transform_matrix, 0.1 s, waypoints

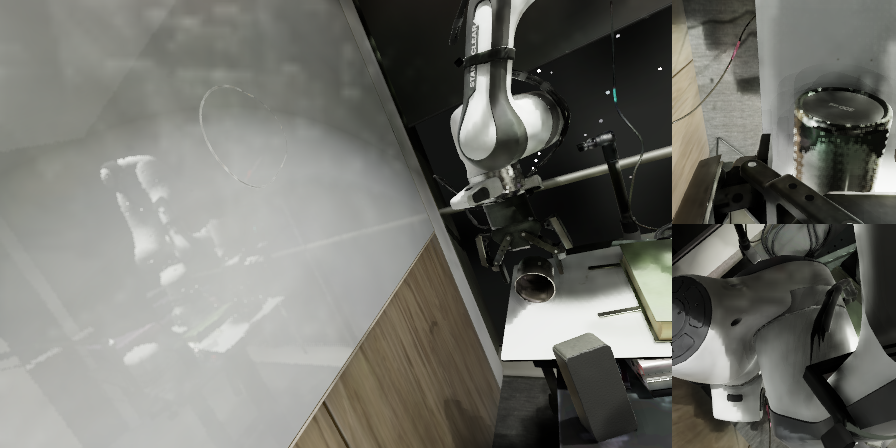R 351 -11 83, -4 17 -98, -100 -4 3, 88. Camera 214 601 445, 63 -75 -18, -74 -52 -43
matrix: 0.037 -0.998 -0.042 0.351 -0.984 -0.043 0.172 -0.011 -0.174 0.035 -0.984 0.083; gripper: 0.088

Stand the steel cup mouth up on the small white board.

matrix: 0.030 -1.000 -0.002 0.349 -0.999 -0.030 0.041 -0.017 -0.041 0.000 -0.999 0.087
